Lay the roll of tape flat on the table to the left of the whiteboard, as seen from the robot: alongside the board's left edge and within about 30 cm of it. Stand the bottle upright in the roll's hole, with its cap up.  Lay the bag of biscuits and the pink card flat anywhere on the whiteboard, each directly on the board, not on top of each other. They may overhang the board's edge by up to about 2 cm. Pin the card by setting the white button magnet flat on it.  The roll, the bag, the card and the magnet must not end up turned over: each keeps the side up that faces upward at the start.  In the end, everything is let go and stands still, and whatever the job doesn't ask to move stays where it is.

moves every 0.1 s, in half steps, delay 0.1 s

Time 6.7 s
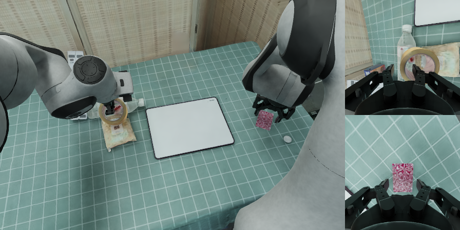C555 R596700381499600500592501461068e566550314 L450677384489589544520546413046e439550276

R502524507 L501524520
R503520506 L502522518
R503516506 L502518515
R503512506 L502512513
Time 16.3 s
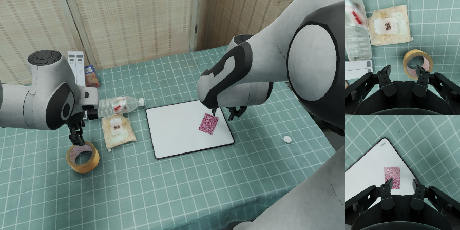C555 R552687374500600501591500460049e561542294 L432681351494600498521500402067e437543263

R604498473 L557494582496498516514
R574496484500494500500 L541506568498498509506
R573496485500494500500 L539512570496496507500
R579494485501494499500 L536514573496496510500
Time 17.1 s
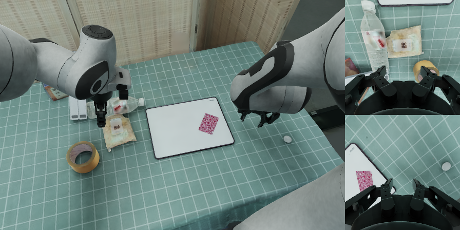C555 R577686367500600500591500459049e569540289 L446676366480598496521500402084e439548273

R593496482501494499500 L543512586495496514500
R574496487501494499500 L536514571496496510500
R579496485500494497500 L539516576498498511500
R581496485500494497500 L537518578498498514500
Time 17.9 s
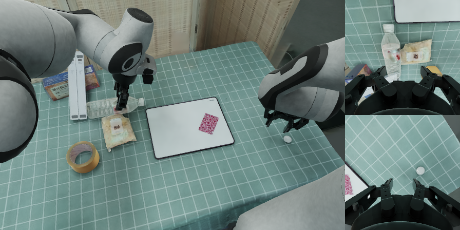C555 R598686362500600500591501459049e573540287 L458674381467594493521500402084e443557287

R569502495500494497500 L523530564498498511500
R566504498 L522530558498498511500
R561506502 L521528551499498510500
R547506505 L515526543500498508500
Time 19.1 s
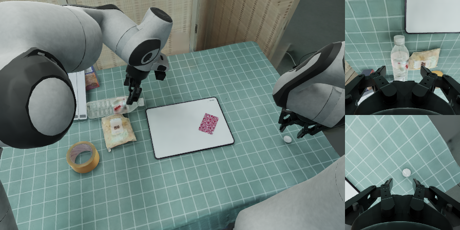C555 R609688359498600500592502460049e574541290 L464679390460591491521500402084e447567297

R527512512 L501522520
R526508513 L499520518
R525508514 L499518518
R525508514 L499518518
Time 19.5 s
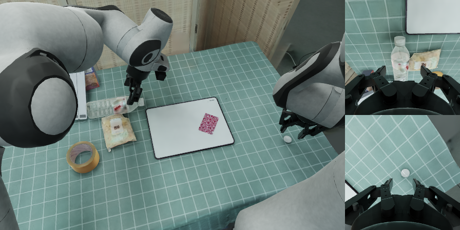C555 R610689358499600500592501461049e574541292 L464679391460591491522500402084e447568298

R520508510 L501518514
R514508505 L502514510
R507506504 L500508506
hold
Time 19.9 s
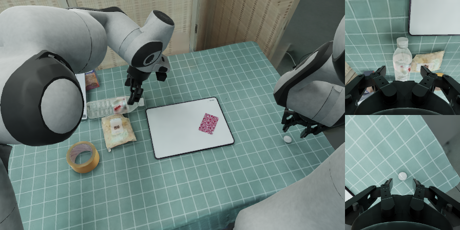C555 R613690360501600500592500462049e573542294 L464682393459591491522500402084e448570299

L499496501
R497496500 L499494499
R497496500 L500496497
R497496497 L498498496
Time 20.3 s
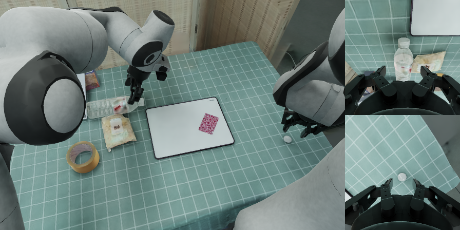C555 R613691360501600500593499462049e573542296 L464682394459591491522500403084e448571300

R496496499 L498498496
R496496499 L498498496
R496496499 L498498496
R496496499 L498498496
R496496499 L498498496
R496504499 L494508495
R497512497 L490520493
R497528497 L480540492
R498540496 L474554493
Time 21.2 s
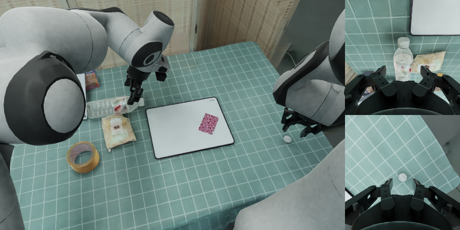C555 R613690361500600501592500462049e573542296 L464683393458590490523500403084e448571300

R503540494 L479552497
R505542491 L484554499
R507540493 L487550502
R507536495 L490546502
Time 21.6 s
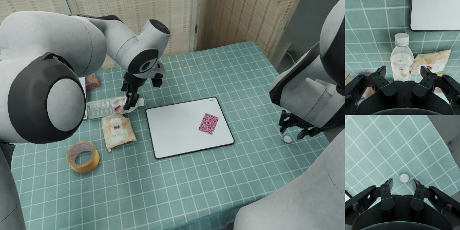C555 R612694360499600502592501461049e572544299 L460689391457590489522499402084e448572301

R507534498 L492542503
R508530500 L493536505
R510526501 L493532505
R509524502 L495530506
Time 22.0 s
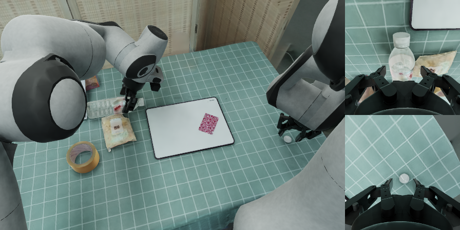C555 R611697360499600501592501461049e572545303 L458693391457590489522499402084e447574302

R510524504 L495530506
R510524504 L494532503
R510522504 L496528504
R510518504 L499524504
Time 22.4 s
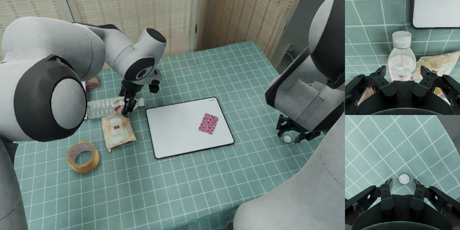C555 R611699359499600501592501461049e572546304 L457695391457590490522499402084e447575303

R509516505 L500518506
R509514505 L503514506
R509512505 L503514506
R509512505 L502512504
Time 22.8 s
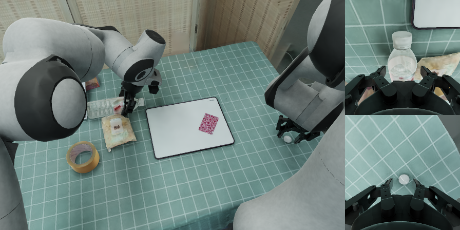C555 R612700359500600501592501461049e572546306 L457696391458590490522500402084e447575303

R507510504 L501510501
R506508503 L501506501
R503506503
L503498500
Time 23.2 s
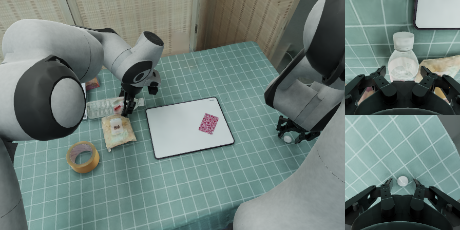C555 R613701360501600500592500462049e572547307 L456698391459591491522500403084e446575303

L503498500
hold
hold
hold
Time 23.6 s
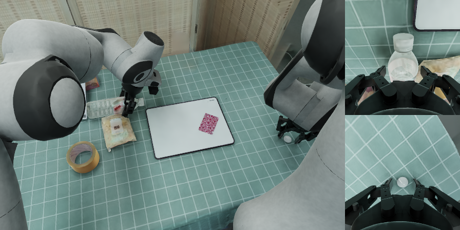C555 R613701360501600500592499462049e572548308 L457698391459591491522500402084e446575303

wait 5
R499496499500500500460 L500498500499500501460
R499496499500500500460 L500498500499500501460
R499496499500500500460 L500498500499500501460
R499496499500500500462 L500498500499500501460
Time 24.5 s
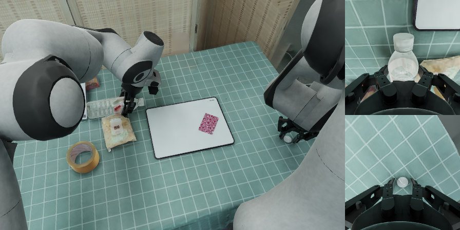C555 R613701360501600500592499462033e572548308 L457698391459591491522500403068e446575303

R499498499500500500471 L500498500499500501460
R498498496499500501473 L500500500499500501460
R498500496499500501473 L500500500499500501460
R498500496499500501473 L500500500499500501460
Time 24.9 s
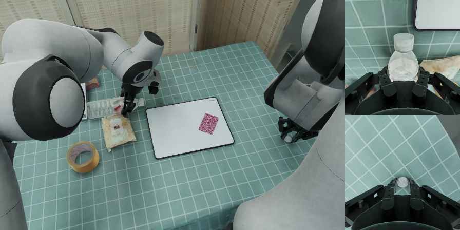C555 R613701360501600500592499462027e572547308 L457698391459591491522500402062e446575303

R498500496
R498500496
R498500496
R498500496
R497490497 L500478503
R499478499 L500458503
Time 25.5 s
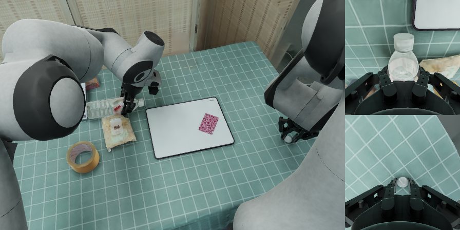C555 R613701360501600500592499462027e572547308 L457698391458590490522500403062e446575303

R494468500 L499430499
R492460500 L498406493
R487460502 L498398487501500496490
R472458504 L495394476502500480490
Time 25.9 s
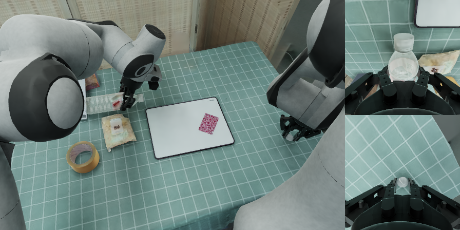C555 R613697360500600500593499463027e572545304 L457690393457590491523501403062e446573301

R458458508 L491396465504502469490
R458466508 L484418458503502467490
R445476510 L477420451507502463490
R440484510 L479422446510502460490
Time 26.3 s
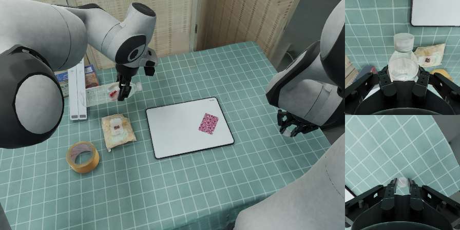C555 R608692361500600500593500463027e572543297 L457676392468594492523500403062e443564294

R447492508 L485434448510502463490
R441496511 L483428441511502461490
R436498514 L483424438512502460490
R445498512 L485438445511502467490
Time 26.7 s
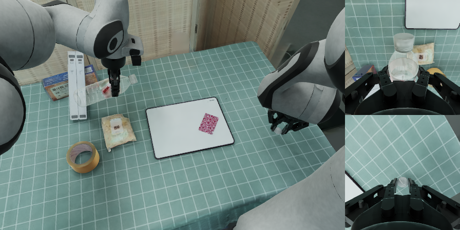C555 R600691363500600500593500463027e571542294 L455667389484599495524498403062e439556285

R437498516 L474438436513502465490
R430498517 L473440429515502460490
R422498520 L470448421518500454490
R415498522 L459456417519500455490
